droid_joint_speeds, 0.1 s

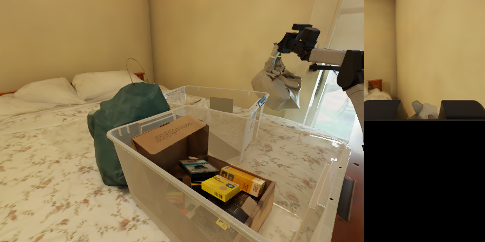R joints -39 132 132 16 -10 3, 553 -404 395, 85 -46 27, -48 -88 -1, 11. Camera 99 747 423, 68 -61 -41, -67 -74 0

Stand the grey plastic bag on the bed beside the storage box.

[-0.03, 0.00, -0.21, -0.08, -0.18, -0.05, 1.00]
